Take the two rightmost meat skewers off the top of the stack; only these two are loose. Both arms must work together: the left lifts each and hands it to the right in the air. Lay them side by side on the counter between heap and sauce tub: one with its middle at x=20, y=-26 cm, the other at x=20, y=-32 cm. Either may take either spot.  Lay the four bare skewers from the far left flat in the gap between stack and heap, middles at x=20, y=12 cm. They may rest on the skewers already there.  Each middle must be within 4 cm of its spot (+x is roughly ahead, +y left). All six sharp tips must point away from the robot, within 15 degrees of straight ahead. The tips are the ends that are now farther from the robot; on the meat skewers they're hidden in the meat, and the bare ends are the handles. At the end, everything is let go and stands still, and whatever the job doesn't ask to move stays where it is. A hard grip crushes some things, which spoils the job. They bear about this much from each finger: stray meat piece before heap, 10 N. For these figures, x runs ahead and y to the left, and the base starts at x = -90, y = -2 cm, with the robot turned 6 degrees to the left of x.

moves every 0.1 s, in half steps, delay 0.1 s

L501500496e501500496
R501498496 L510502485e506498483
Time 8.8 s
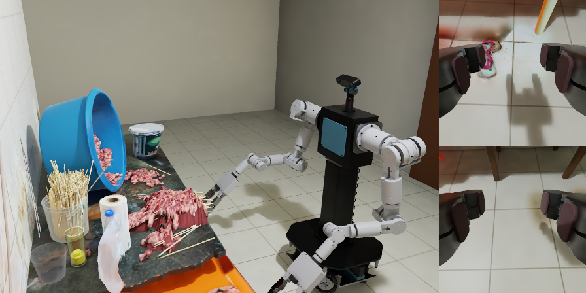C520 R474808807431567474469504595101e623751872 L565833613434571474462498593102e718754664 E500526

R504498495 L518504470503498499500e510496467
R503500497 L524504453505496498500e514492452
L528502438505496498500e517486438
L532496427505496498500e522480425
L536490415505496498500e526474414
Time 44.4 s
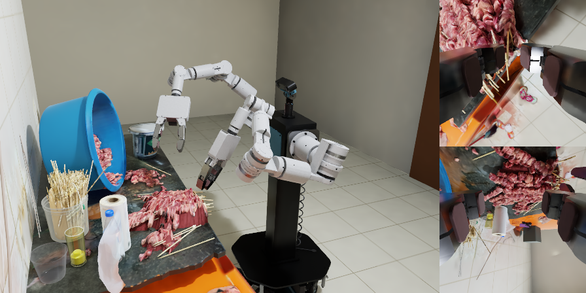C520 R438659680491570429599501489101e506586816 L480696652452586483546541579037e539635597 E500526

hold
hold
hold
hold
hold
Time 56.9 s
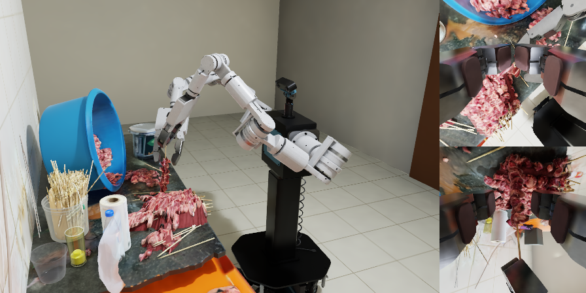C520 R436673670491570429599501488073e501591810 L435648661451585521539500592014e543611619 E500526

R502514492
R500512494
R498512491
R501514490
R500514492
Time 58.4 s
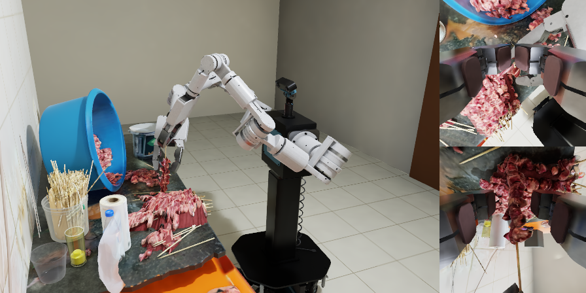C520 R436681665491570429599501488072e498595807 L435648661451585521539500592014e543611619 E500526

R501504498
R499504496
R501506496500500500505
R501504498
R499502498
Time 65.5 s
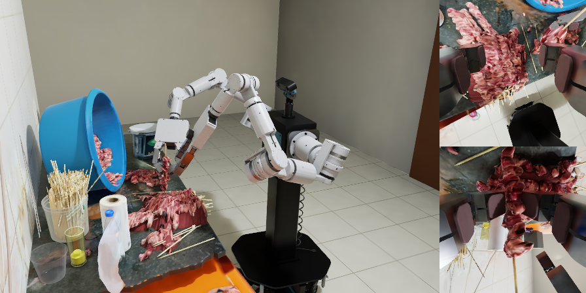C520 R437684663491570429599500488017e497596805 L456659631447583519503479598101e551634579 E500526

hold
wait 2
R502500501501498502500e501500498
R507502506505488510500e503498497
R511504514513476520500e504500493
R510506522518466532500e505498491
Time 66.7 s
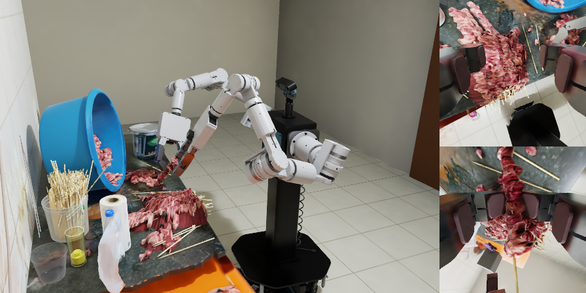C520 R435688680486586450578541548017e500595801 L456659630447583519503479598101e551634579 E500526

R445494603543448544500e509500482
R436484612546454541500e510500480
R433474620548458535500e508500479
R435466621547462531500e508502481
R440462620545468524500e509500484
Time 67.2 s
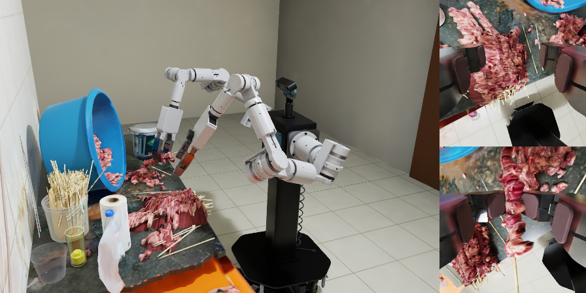C520 R419684711469593481532529590017e502595797 L456659630447583519503479598101e551634579 E500526

R450460612541474518500e508500486
R457460602535482515500e507498490
R470464587529486508500e505500491
R480472561521490506500e504500493
R489482536512496503500e504500495
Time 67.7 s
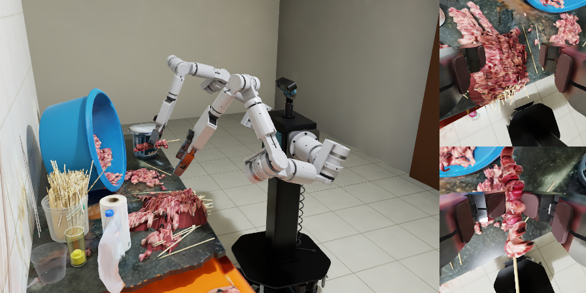C520 R409675737459591504514502599017e503595794 L456659631447583519503479598101e551634579 E500526

R497492512e501500496
R497498503
hold
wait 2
R488514513509496505500e501502498
R458552542528486512500e498506493
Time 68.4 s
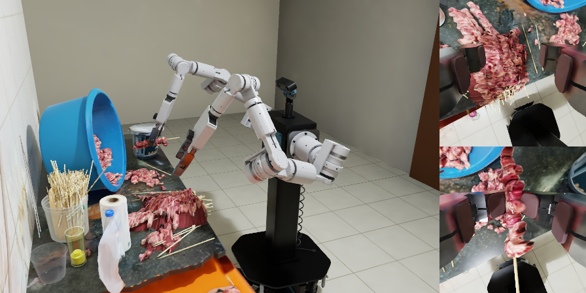C520 R407675739458590506512499599017e503596793 L456659631447583519503479598101e551634579 E500526

R431596580549474517500e495514488
R422624610562466516500e492520485
R433630622564464510500e491520487
R453612616553468503500e493516489
R477574579534480499500e495510494
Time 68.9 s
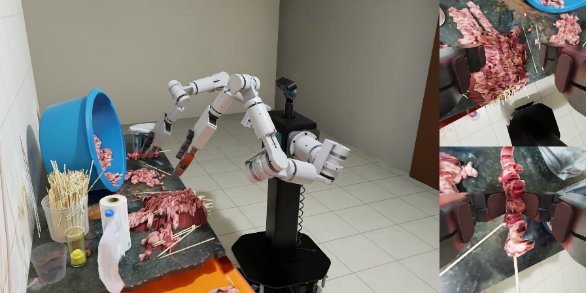C520 R390705764442574533486452586017e502599791 L456659630447583519503479598101e551634579 E500526

R492528535515492500500e496504499
R498504506
hold
hold
hold
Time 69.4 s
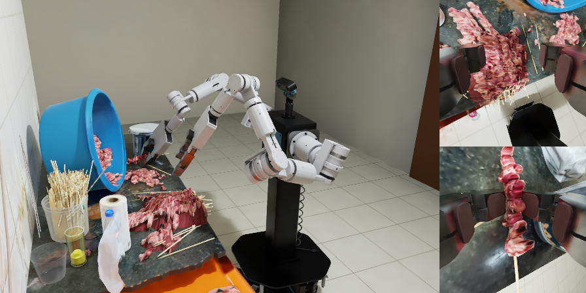C520 R389708769441572536484446582017e502600791 L456659631447583520503479598101e550634579 E500526

R498500499500500500529
R500500500500500500529
R500500500500500500508
hold
hold
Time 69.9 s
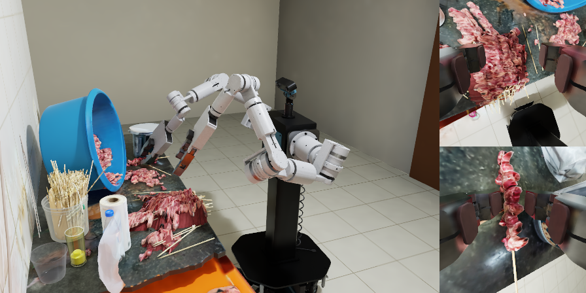C520 R389708769440572536484446582039e502600791 L456659631447583520503479598101e550634579 E500526

R500500500500500500506
hold
hold
hold
R500500500500500500505
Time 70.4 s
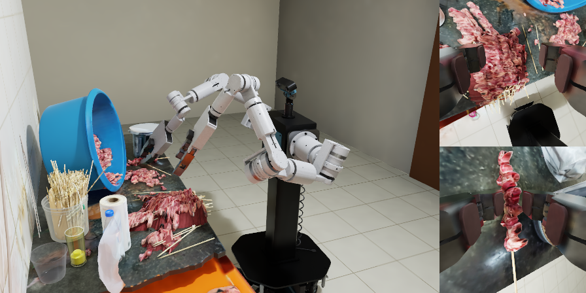C520 R389708769440572536484446582043e502600791 L456659631447583520503479598101e550634579 E500526

hold
hold
hold
R500500500500500500505
hold
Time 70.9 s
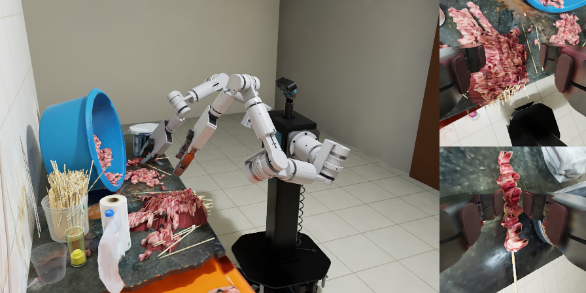C520 R389708769440572536484446582046e502600791 L456659631447583520503479598101e550634579 E500526

hold
hold
hold
hold
hold
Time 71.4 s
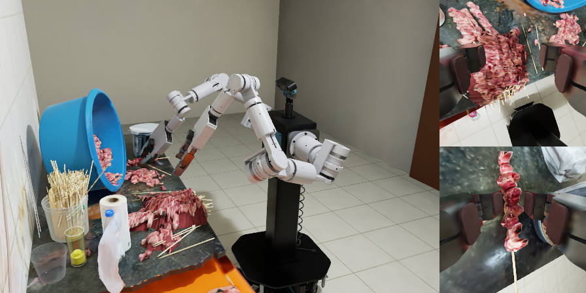C520 R389708769440572536484446582045e502600791 L456659631447583520503479598101e550634579 E500526

hold
hold
R500500500500500500505
hold
hold
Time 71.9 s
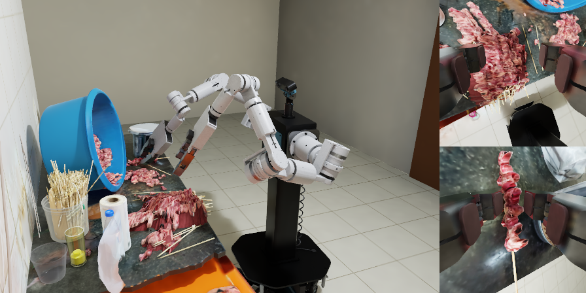C520 R389708769440572536484446582042e502600791 L456659631447583520503479598101e550634579 E500526

hold
R500500500500500500506
hold
hold
hold
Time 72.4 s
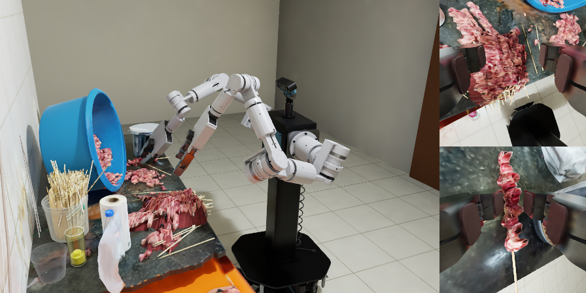C520 R389708769440572536484446582040e502600791 L456659631447583520503479598101e550634579 E500526

hold
hold
hold
hold
hold
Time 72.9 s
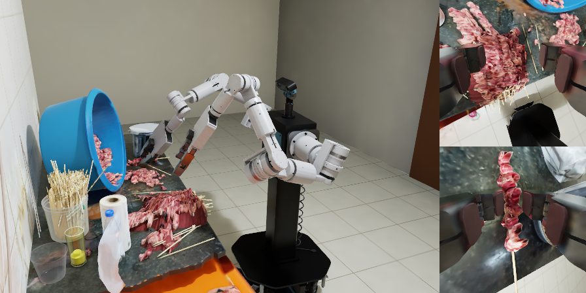C520 R389708769440572536484446582040e502600791 L456659631447583520503479598101e550634579 E500526

R500498500500500500505
hold
hold
hold
R500500500500500500506
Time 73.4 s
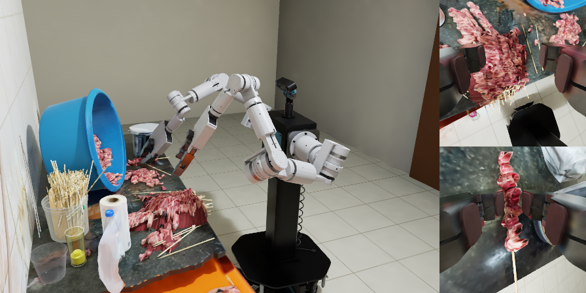C520 R389708769440572536484446582044e502600791 L456659631447583520503479598101e550634579 E500526

hold
hold
R505490497
R510478495500500500505
R512474493
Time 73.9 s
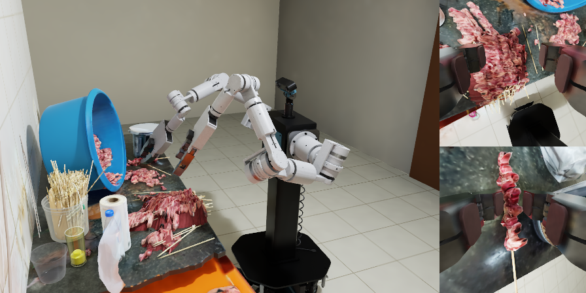C520 R390706769441572536484446582046e502599791 L456659631447583520503479598101e550634579 E500526

R513474491
R511474491
R511474491
R511474491
R509480492
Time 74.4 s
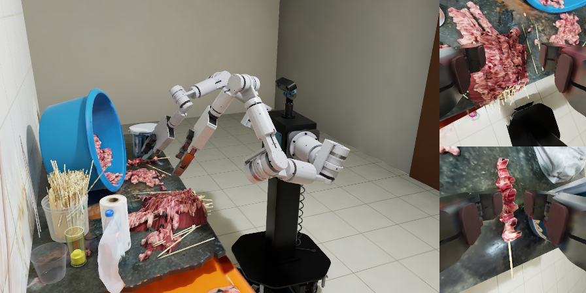C520 R393700767441572536484446582045e505597791 L456659631447583520503479598101e550634579 E500526

R508480494500500500540
R512478493500500500540e500494508
R513474491500500500531e500494508
R514476489498500499519
R510476493500500500507
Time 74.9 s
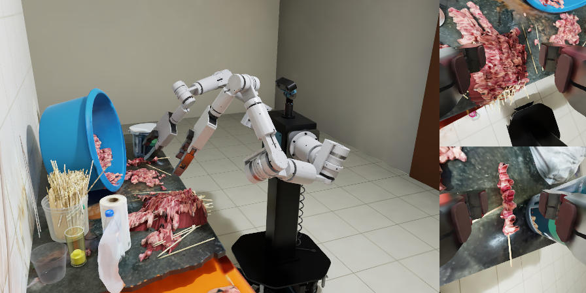C520 R396694765441572535484446583101e507595791 L456659631447583520503479598101e550634579 E500526

R510474493
R510474493
R509480492
R503490497
hold
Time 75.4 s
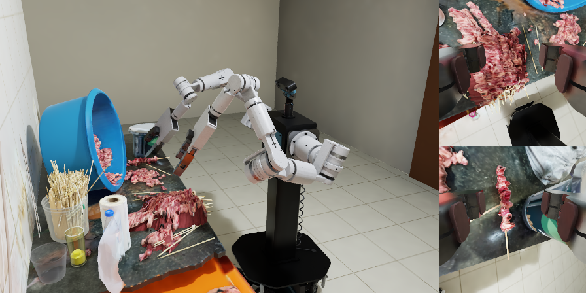C520 R398689763441572536484446582101e508594791 L456659631447583520503479598101e550634580 E500526

hold
hold
L474520511494502500500e486500519
L407572539480508498500e452508565
L349632568461514497500e421518619
L332662579448518499500e414530650
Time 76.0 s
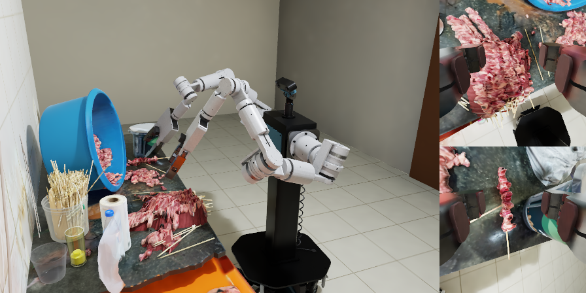C520 R398689763440572536483446582101e508594791 L438672637448585509508494600101e544636590 E500526

L355644574447520503500e432536645
L412592551463516504500e460530601
L469536522485506502500e486514540
L494508505
hold
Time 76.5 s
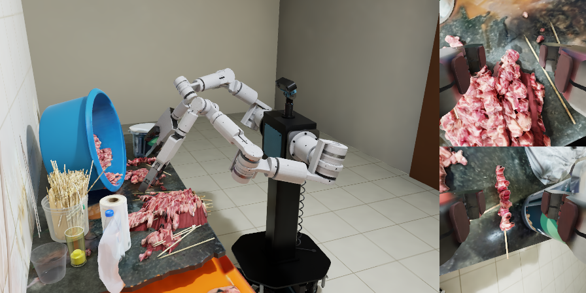C520 R398689764441572536484446582101e509594791 L417694649446584492519521596101e532642613 E500526

hold
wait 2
L510500509501498498500e499496504
L536502527499492496500e499486518
L564500539498484493500e499476531
L576500545496480493500e499470539
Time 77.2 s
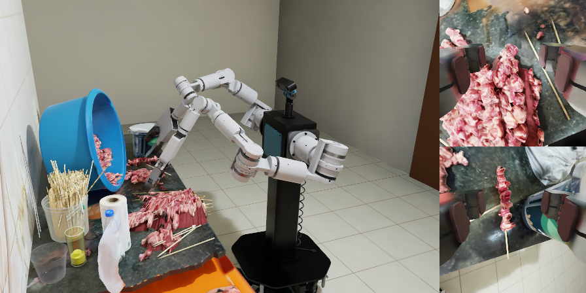C520 R398689763441572536484446582101e509594791 L424694652449585488511520597101e532640616 E500526

L570498537495482494500e501472540
L548498522495488496500e500482527
L519498508e500492515
hold
hold
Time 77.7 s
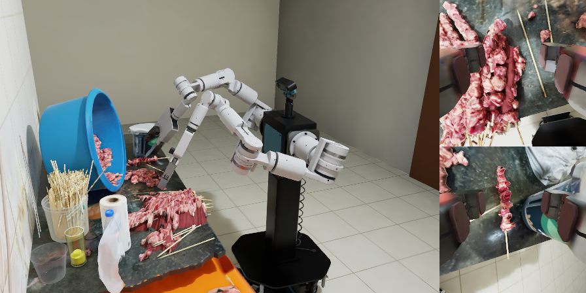C520 R398689763441572536484446582101e509594791 L434694657453586481503523597101e532636622 E500526

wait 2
L500510500
L500518500
L500520500
L500518500
L500516500
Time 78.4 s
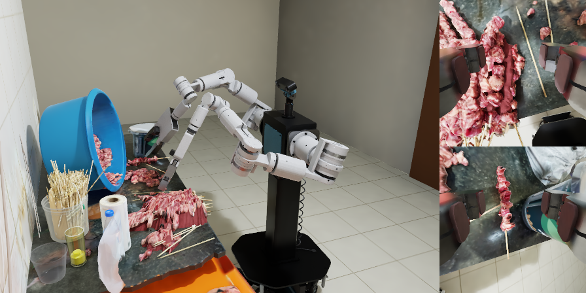C520 R398689763441572536484446582101e509594791 L435697658454587481503523597101e531637621 E500526

L500514500
L500512500e503494490
L500512500e503492490
L499510498
L501508498
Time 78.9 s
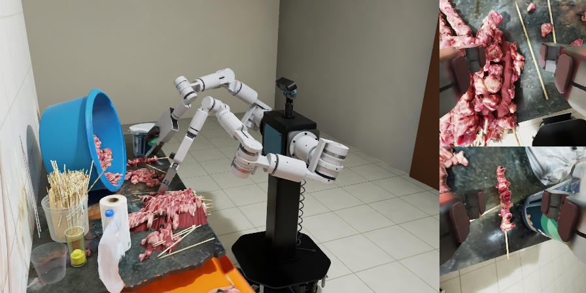C520 R398689763441572536484446582101e509594791 L434700658453586481503523597101e532638619 E500526

L501508498
L500506500
L500506500
L500508500
L500506500
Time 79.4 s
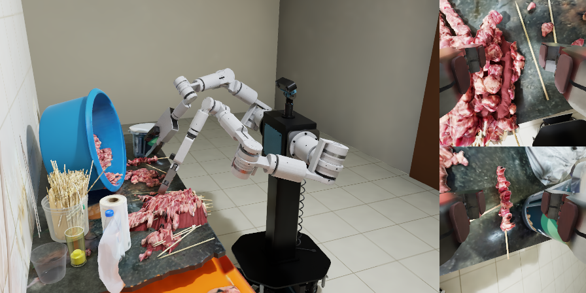C520 R398689763441572536484446582101e509594791 L434701657453586481503523597101e532638619 E500526

L499502502e503490497
L501502504e504486499
L501500502
L501500504
L500500506
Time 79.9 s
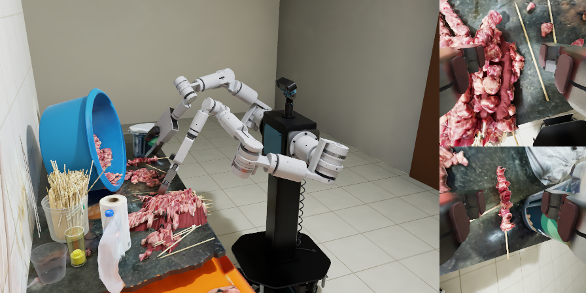C520 R398689763441572536484446582101e509594791 L434701658453586481503523597102e532637619 E500526

hold
L499502502
L501502504
L500500506
L500500506
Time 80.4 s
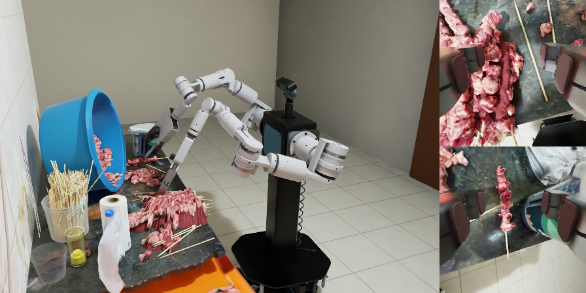C520 R398689763441572536484446582101e509594791 L434701658453586481503523597102e532637619 E500526

L500500506
L501502504e502488499
Le503488497
hold
hold
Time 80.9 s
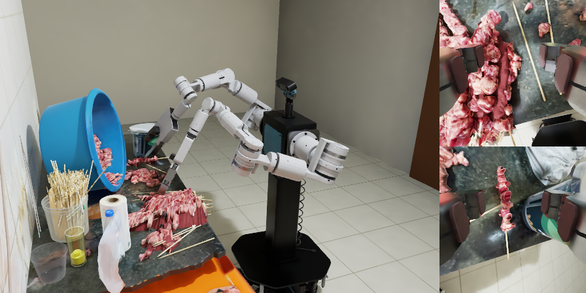C520 R398689763441572536484446582101e508594791 L434702659453586481503523597101e532635620 E500526

hold
L501488498
L501476498
L499472498
L499470498
L499470496
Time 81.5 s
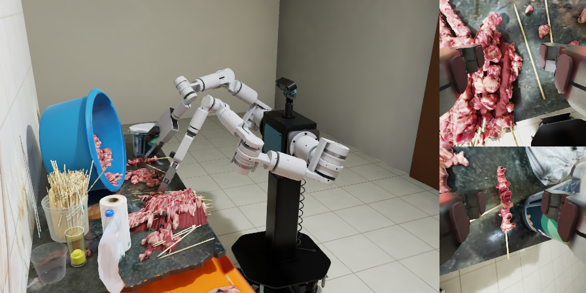C520 R398689763441572536484446582101e508594791 L434698659454586481502523597101e533633620 E500526

L499470498
L501478498
L490492493501506502460
L481502486501510502460e506498464
L478500481501510504496e507498460
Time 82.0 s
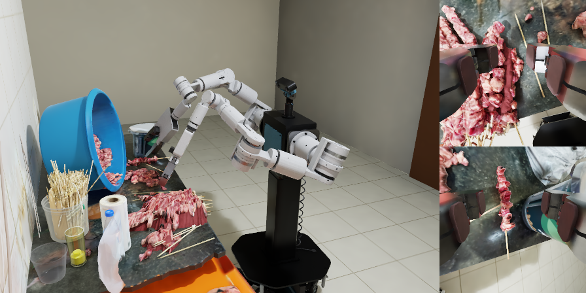C520 R398689763441572536484446582101e509594791 L432693658452586483506522597062e534631619 E500526

L484502483501506502494
L485502487501508502500
L480504484501510502500
L480504482503510503500
L485502487501506502500
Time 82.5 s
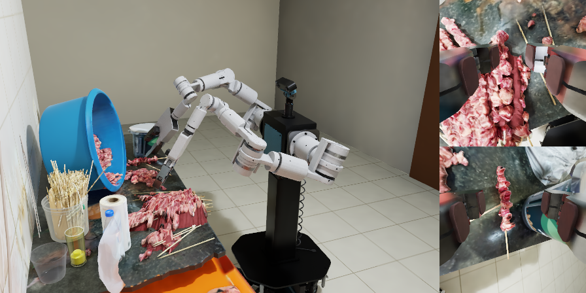C520 R398689763441572536484446582101e509594791 L428694654448585489514521597055e535633611 E500526

L487506488501506502500
L487508488501506502500
L487510486501504502500
L489508488501504502500
L490508491501504502500
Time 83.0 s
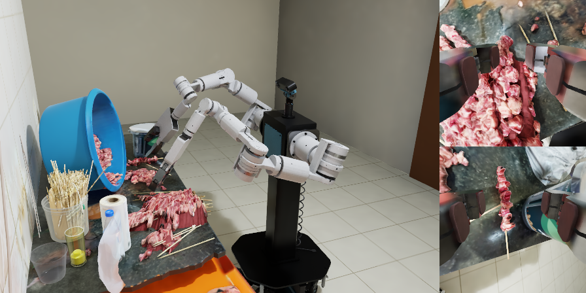C520 R398689763441572536484446582101e509594791 L424696651446584492518520596055e536636606 E500526

L490506491502504501500
L492506491500504500500
L492504493499504502500
L493504494
L494504492502502501500
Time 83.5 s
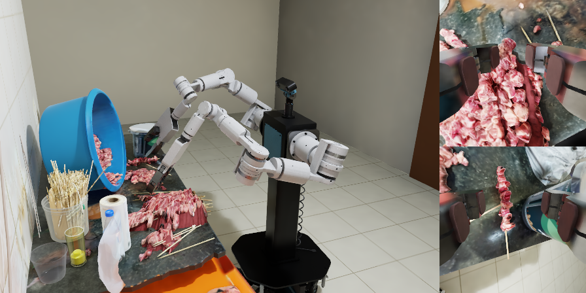C520 R398689763441572536484446582101e509594791 L422697649445583494521520596055e536638603 E500526

L495504494
L495504494500502500500
L495502496
L497502497501502502500
L497502497
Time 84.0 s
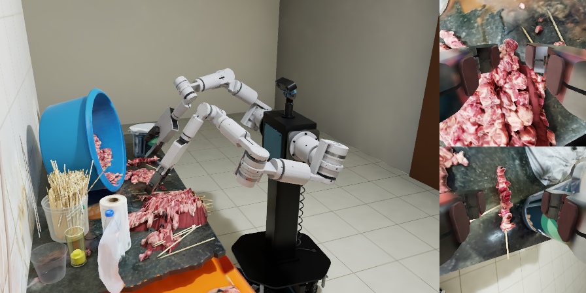C520 R398689763441572536484446582101e509594791 L421698648444583496522520595055e537639601 E500526

L497502497
L496502499500502500500
L497502497
L497502497
L497502497500502500500
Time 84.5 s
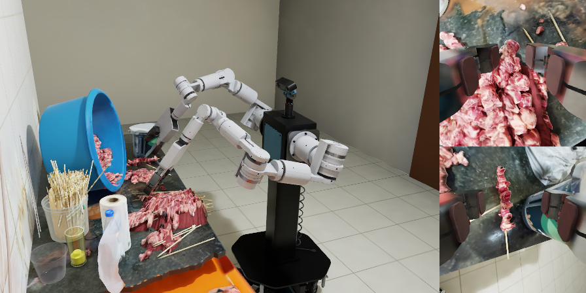C520 R398689763441572536484446582101e509594791 L420698648443582497523520595055e537640600 E500526

L497502497
L497502497500502500500
L497502497
L497502497501502502500
hold
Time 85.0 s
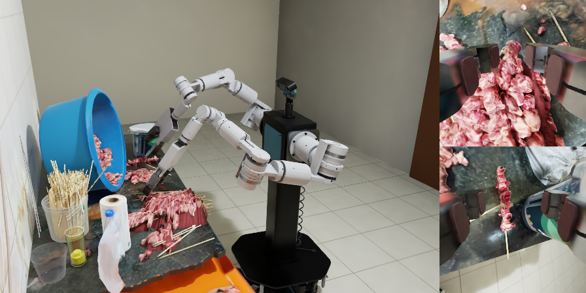C520 R398689764441572536484446582101e509594791 L419699647443582498525519595055e537641599 E500526

hold
hold
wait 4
L493508494500500500508
L486516490500500500508
L485520494
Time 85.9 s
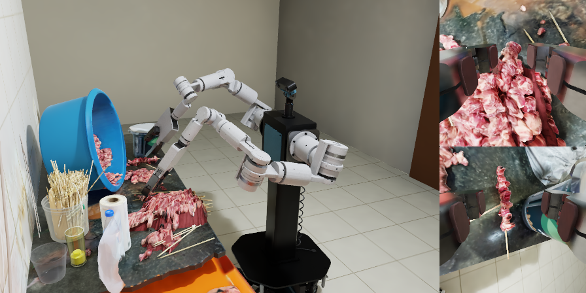C520 R398689763441572536484446582101e509594791 L418700646442582499525519595062e537642598 E500526

L486520498
L485520500
L488520499
L492516500
L492512500
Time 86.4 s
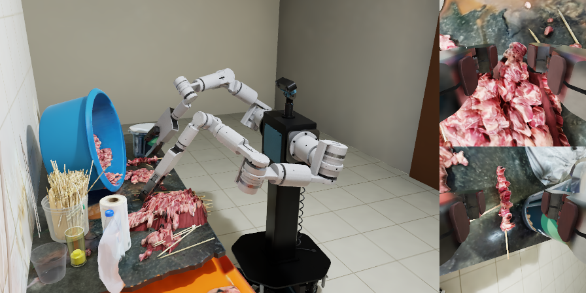C520 R398689763441572536484446582101e509594791 L414705645442582499525519595060e536645598 E500526

L492512500
L492512500
L496508501
L498504499500500500461
L500500500500500500460
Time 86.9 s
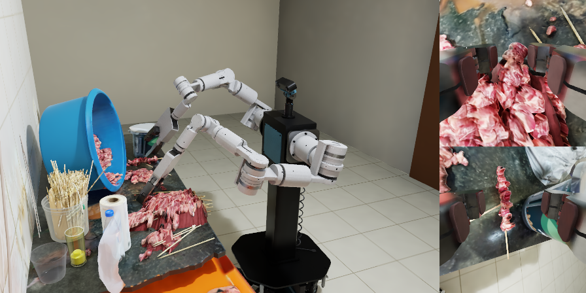C520 R398689763441572536484446582101e509594791 L413707645442582499525519595030e536646599 E500526

hold
L500500500501500498510
hold
hold
hold
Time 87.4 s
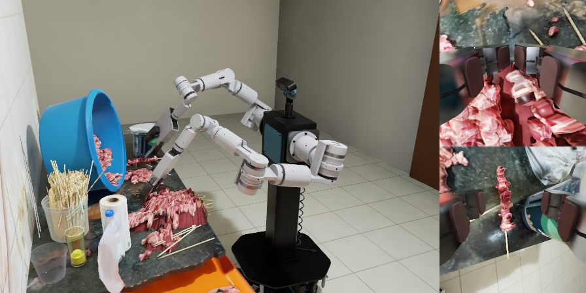C520 R398689763441572536484446582101e509594791 L412707645443582498524519595021e536646599 E500526

hold
hold
hold
hold
hold
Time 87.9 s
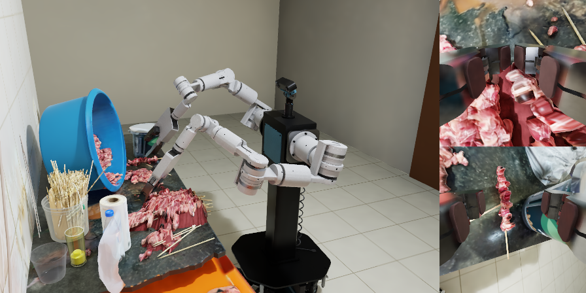C520 R398689763441572536484446582101e509594791 L412707645443582498524519595019e536646599 E500526

hold
hold
hold
hold
hold
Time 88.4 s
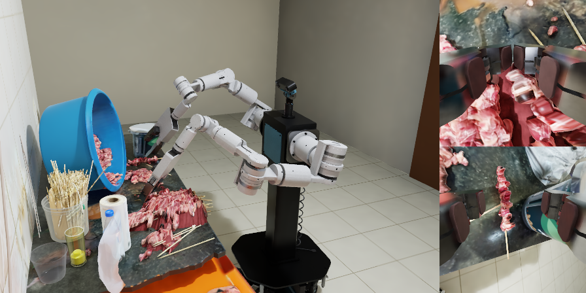C520 R398689763441572536484446582101e509594791 L412707645443582498525519595020e536646599 E500526

hold
hold
hold
hold
hold
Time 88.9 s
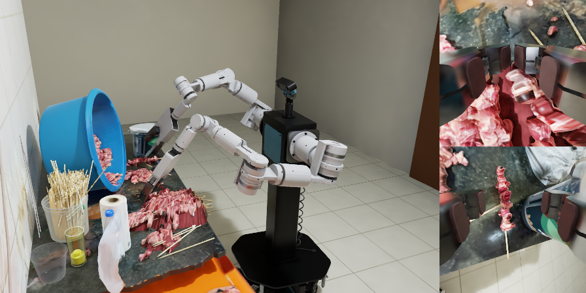C520 R398689763441572536484446582101e509594791 L412707645443582498525519595021e536646599 E500526

hold
hold
hold
hold
hold
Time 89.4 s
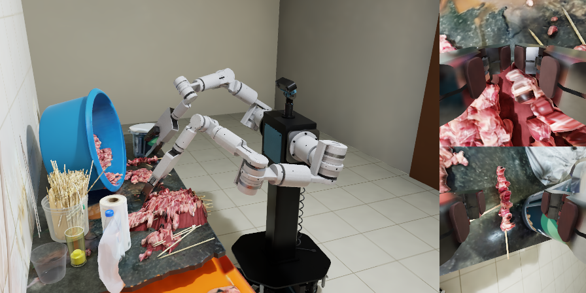C520 R398689763441572536484446582101e509594791 L412707645443582498525519595019e536646599 E500526

hold
hold
hold
hold
hold
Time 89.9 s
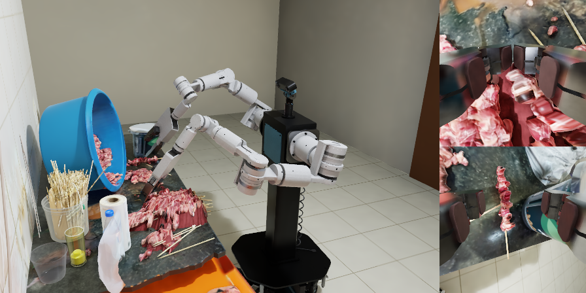C520 R398689763441572536484446582101e509594791 L412707645443582498525519595020e536646599 E500526

hold
hold
hold
hold
hold
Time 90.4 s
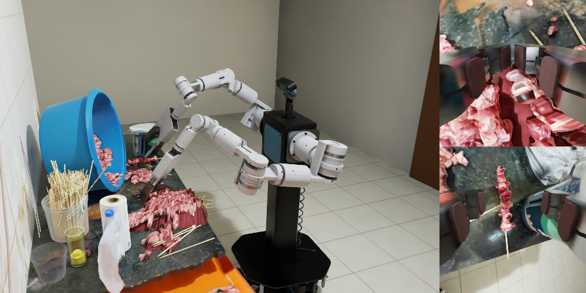C520 R398689763441572536484446582101e509594791 L412707645443582498525519595021e536646599 E500526

hold
hold
hold
hold
hold
